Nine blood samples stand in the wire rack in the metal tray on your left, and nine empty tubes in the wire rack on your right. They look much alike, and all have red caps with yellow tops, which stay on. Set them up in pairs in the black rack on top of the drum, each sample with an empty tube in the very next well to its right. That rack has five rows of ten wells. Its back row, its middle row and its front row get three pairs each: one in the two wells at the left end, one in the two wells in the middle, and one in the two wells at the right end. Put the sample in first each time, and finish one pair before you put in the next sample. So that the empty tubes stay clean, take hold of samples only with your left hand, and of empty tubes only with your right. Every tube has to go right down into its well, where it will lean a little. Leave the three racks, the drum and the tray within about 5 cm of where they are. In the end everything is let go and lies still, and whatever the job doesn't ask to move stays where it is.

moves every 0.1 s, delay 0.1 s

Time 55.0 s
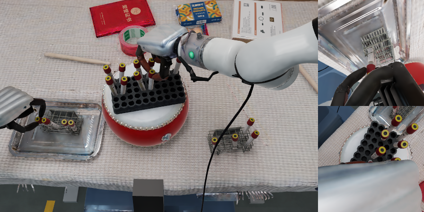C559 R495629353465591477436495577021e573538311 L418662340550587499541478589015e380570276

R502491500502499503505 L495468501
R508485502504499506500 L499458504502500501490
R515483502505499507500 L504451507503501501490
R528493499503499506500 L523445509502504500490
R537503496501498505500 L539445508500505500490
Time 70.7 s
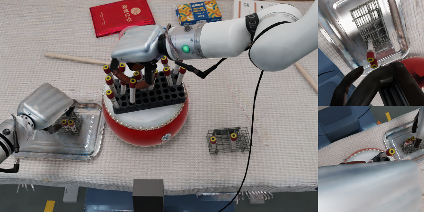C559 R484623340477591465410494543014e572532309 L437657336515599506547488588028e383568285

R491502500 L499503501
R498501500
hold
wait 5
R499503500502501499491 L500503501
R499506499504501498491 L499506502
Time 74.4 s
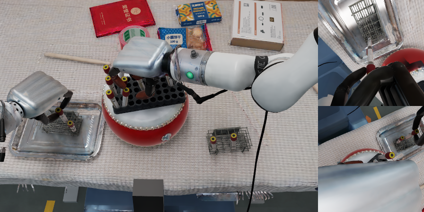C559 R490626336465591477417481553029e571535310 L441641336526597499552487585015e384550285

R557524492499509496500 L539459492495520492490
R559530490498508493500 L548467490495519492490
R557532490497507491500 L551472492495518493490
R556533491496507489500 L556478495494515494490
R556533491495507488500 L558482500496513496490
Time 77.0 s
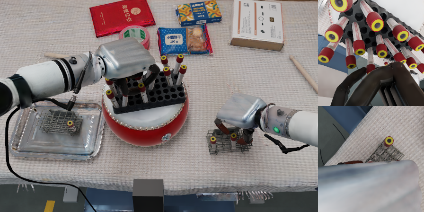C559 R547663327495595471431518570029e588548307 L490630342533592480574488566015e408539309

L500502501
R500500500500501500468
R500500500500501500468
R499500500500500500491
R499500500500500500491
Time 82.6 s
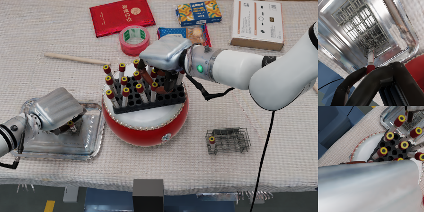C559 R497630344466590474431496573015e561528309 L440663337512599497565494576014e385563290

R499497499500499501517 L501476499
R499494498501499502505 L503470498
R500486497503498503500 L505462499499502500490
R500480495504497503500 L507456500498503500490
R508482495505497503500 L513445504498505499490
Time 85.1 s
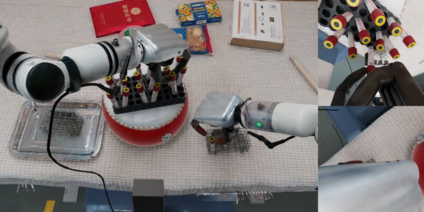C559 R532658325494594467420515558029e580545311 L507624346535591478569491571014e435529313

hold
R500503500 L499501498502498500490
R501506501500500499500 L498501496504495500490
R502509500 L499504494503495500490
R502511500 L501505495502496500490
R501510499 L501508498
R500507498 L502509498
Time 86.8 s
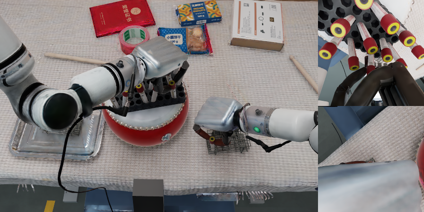C559 R533664325494594467420515558014e580550312 L507631345536592486564487576014e442538318

R500500500500500500490
hold
R500496500500500501490 L500499500500500500524
R500492500499500502490 L500499500500500500524
R499484501 L503493497500503499517
R498478501 L505487493500506499506
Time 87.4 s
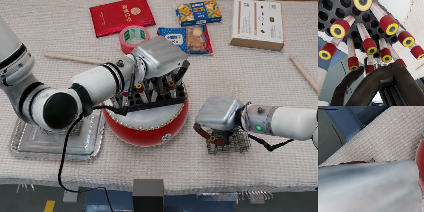C559 R533661325493594466420515558014e581547311 L507630345536592485565487575027e440537317

R497475502 L491481493500508499500
R497475502 L477479494499508499500
R495469505500500501490 L451484502499506501500
R492463507500501502490 L435489506498505502500
R488458515500502503490 L423497510499501504500
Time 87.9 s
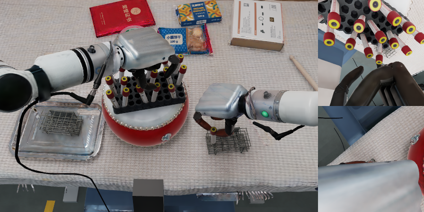C559 R531648326491593465420514559014e580534306 L496622342535591478574487566028e423528309

R484456519499503505490 L420500512500500506500
R481458526500504506490 L422501511499499506500
R480461528499505507490 L421502513501498507500
R480469529500505508490 L423503512501497506540
R481476529501505507490 L425503511500497505540
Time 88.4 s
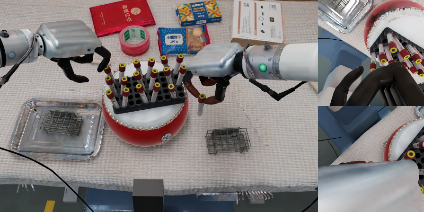C559 R522628337476590463425507566014e579521297 L459621346530592475574494567037e403523293

R484488523500506507490 L436502509500498505540
R485496520501505507490 L447502508500498505539
R490501513500504505490 L466501505500499503528
R493501509500502503490 L478501503500499502512
R497501504 L492500500500500500505
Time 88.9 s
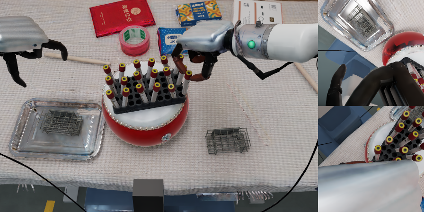C559 R516623347464587466430499572014e578522299 L433622350524594476571500570096e400523290

L498500500
hold
hold
hold
R499503499
R498506498499500500490
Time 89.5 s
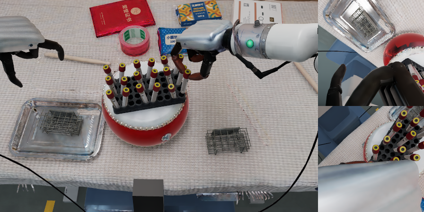C559 R515624348464587467431498572014e578523300 L431622350524594476571500570097e399524290

R499509498
R500509499
R501508500
R501506500
R501507500
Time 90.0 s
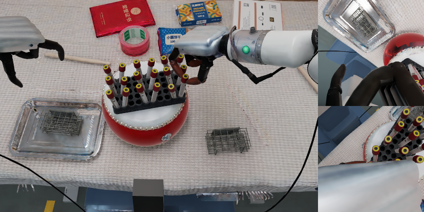C559 R514627347463587466430499572014e577526302 L432622350524594476571500570097e399524290

R501508500
R501507500
R501504500
R501502500
R501502500
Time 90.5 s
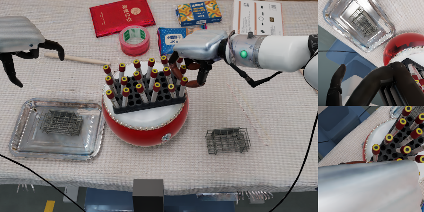C559 R514629347463587466430499572014e577527304 L432622350524594476571500570097e399524290

hold
hold
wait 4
R501500500500500500526
R500500500500500500526
R498496497502500501517
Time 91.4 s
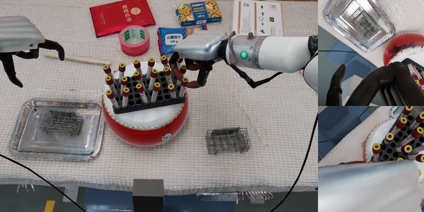C559 R514630347463587466431499572021e577528304 L432622350524594476571500570097e399524290

R495492495505499502505
R502485495508498503500
R511481498510498503500
R532485502508499500500
R548489504505500497500
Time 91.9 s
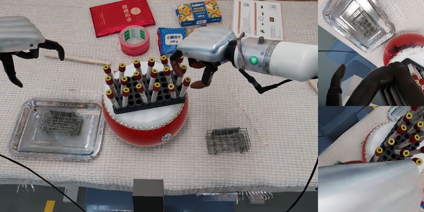C559 R517624345461589474429489569029e581526301 L432622350524594476571500570097e399524290

R562495507503501492540
R564498507500501490540
R557500506499501490540
R547501504499501491538
R530500502499500494527
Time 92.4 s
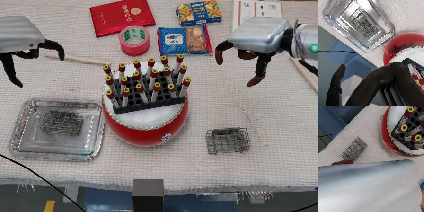C559 R544622348472593476430497571082e587521291 L432622350524594476571500570097e399524290

R520500502499500496512
R508500500
R502499500
hold
hold
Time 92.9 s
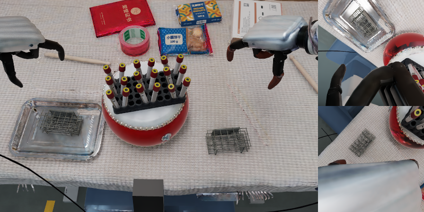C559 R551623349476594475430501571098e588520290 L432622350524594476571500570097e399524290

hold
hold
hold
hold
hold
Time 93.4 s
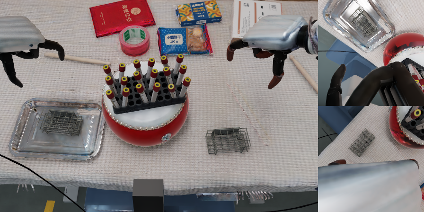C559 R551622349476594475430501571098e588520289 L432622350524594476571500570097e399524290

hold
hold
hold
hold
hold
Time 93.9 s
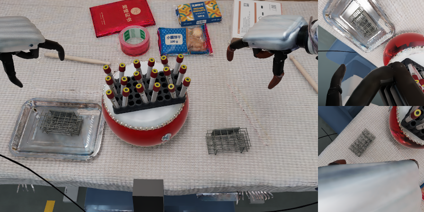C559 R551622349476594475430501571098e588520289 L432622350524594476571500570097e399524290

done
